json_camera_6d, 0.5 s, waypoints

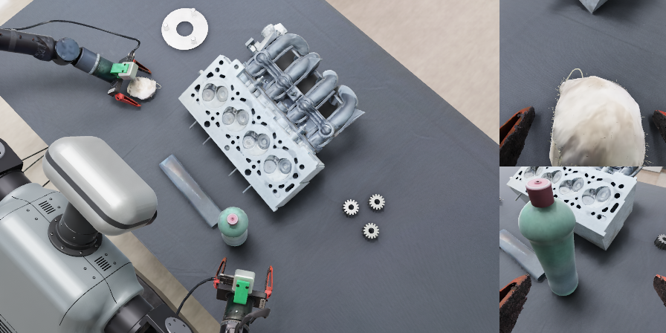R -8 232 1205, 18 -73 66, 98 20 -5, 94. L -308 -224 1518, 76 35 55, -24 94 -26, 94. Camera 1424, 1 -26 -96
{"right": {"position": [-0.008, 0.232, 1.205], "rotation": [0.093, -0.650, -0.754, 0.979, 0.196, -0.048], "gripper": 0.094}, "left": {"position": [-0.308, -0.224, 1.518], "rotation": [0.605, -0.066, -0.794, -0.240, 0.935, -0.261], "gripper": 0.094}}

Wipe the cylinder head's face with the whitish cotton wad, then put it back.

{"right": {"position": [-0.008, 0.232, 1.205], "rotation": [0.093, -0.651, -0.754, 0.979, 0.196, -0.048], "gripper": 0.095}, "left": {"position": [-0.309, -0.224, 1.518], "rotation": [0.605, -0.066, -0.794, -0.240, 0.935, -0.261], "gripper": 0.021}}
